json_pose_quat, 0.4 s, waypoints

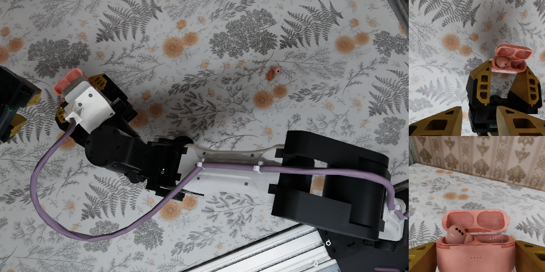R 397 116 122, 90 34 -26, 37 -93 7, 60. L 368 181 213, 11 -21 -97, 56 -80 24, 27. Camera 133 -6 762, 18 -8 -98, -36 -93 1
{"right": {"position": [0.397, 0.116, 0.122], "rotation": [0.089, -0.775, -0.171, -0.601], "gripper": 0.060}, "left": {"position": [0.368, 0.181, 0.213], "rotation": [0.120, 0.947, 0.297, 0.021], "gripper": 0.027}}

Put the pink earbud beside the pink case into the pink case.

{"right": {"position": [0.386, 0.067, 0.059], "rotation": [0.073, -0.880, -0.167, -0.438], "gripper": 0.054}, "left": {"position": [0.332, 0.163, 0.216], "rotation": [0.235, 0.884, 0.390, -0.107], "gripper": 0.034}}
